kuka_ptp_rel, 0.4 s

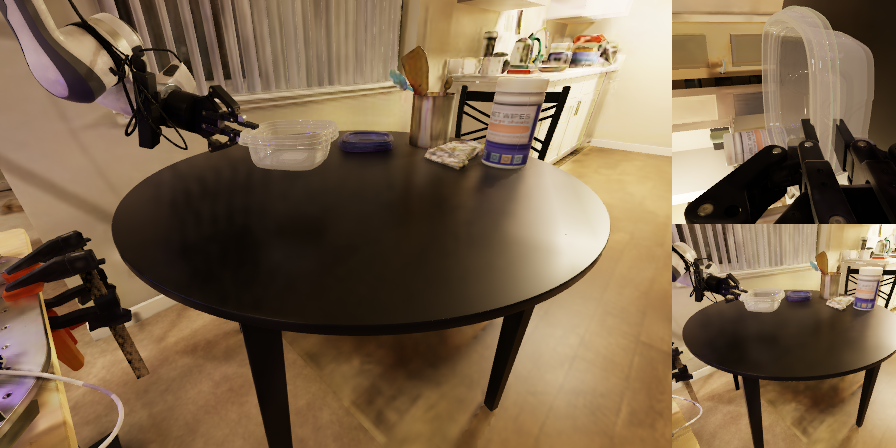R joints 18 24 15 -133 -86 98 68, 515 41 135, 49 -83 -26, -13 22 -97, 17. Camera 198 -506 248, 62 62 -47, 70 -72 -2

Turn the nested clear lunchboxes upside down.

PTP_REL {A1 -0.91, A2 0.96, A3 -1.20, A4 3.49, A5 -1.27, A6 1.05, A7 -2.73}
GRIP(0.0)
